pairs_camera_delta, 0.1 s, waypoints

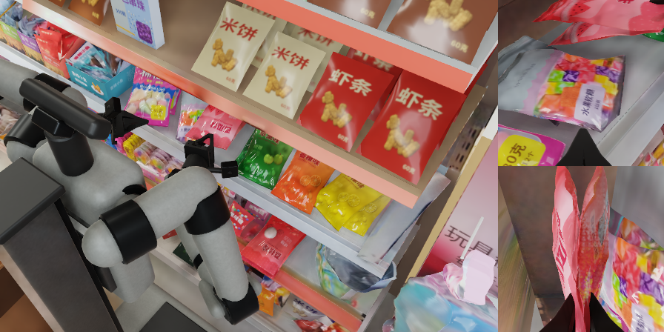R -105 -74 1335, 30 -71 64, 0 67 74, 7. L -287 -121 1372, 93 -7 35, 19 93 -33, 0. Camera 1365, 0 -64 -77

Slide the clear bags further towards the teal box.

R: position x=+19 y=-12 z=+42 rotation rx=-9.4 ry=-0.9 rz=+4.7 grip=-7 | L: position x=+2 y=-1 z=-2 rotation rx=+0.0 ry=+0.5 rz=+0.0
